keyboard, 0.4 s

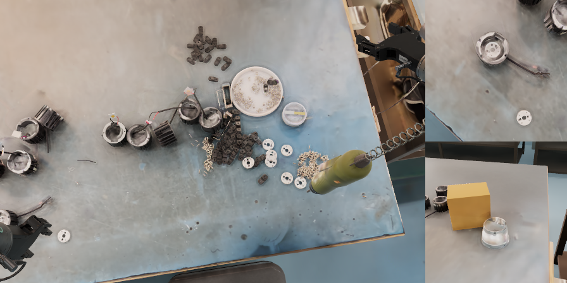R 313 665 381, -30 61 73, 93 0 38, 64. L -309 706 5, 0 100 1, 61 -1 79, 43. Camera 845, 0 97 25, 100 0 0

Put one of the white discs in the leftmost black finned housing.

L> a1 f13 w2 x1
